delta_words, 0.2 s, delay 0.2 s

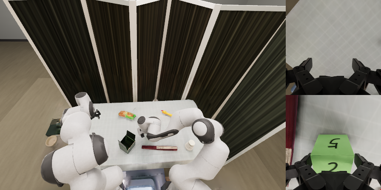R 117 1100 538, 33 94 11, -32 0 95, 85. L -393 908 553, 0 100 0, 66 0 75, 85. Camera 1150, 2 72 70, 100 -3 0

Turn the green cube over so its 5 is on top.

R right 1 down 1 near 3 tipaway 0 close 4 L right 0 close 1
